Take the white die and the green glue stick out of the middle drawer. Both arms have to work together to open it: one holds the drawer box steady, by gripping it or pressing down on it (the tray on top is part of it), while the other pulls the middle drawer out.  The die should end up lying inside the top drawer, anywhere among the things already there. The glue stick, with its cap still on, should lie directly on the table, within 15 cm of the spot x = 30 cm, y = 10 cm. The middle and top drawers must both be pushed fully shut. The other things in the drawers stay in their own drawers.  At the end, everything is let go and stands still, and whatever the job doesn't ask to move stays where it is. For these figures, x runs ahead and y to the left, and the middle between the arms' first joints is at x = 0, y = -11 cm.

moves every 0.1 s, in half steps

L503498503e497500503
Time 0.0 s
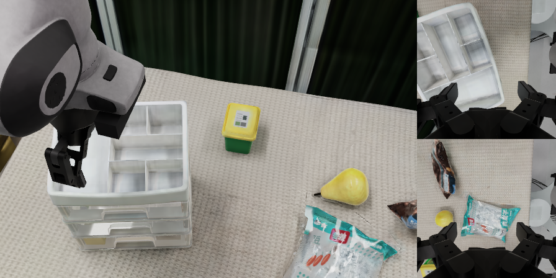C555 R576644312499600502474502403085e548562195 L455648339498600499474499403085e427561225

L507492513501498494500e484498510
L514486525503496487500e467494524
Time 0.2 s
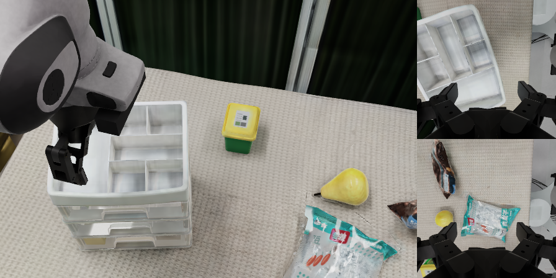C555 R576644312499600502474502403085e548562195 L456647340501600500475500403085e425561226

L520482538502494483500e450492539
L521484544502492483500e443490553
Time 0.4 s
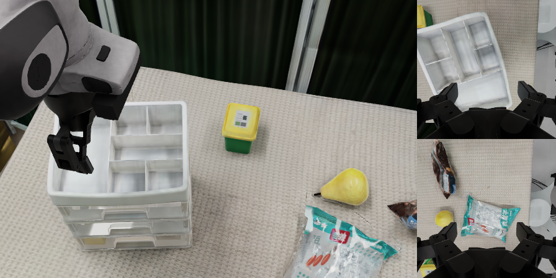C555 R576644312499600502474502403085e548562195 L458645344508600501478503403085e420561230

L519484555500490482500e441490564
L515490560500488482500e445492571
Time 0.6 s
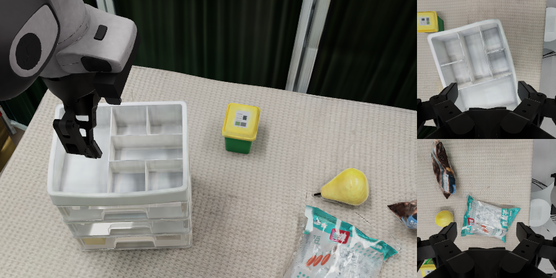C555 R576644312499600502474502403085e548562195 L460643350515599502482504402085e415560236

L510498566496486483500e451494578
L510508566495484487500e460496580
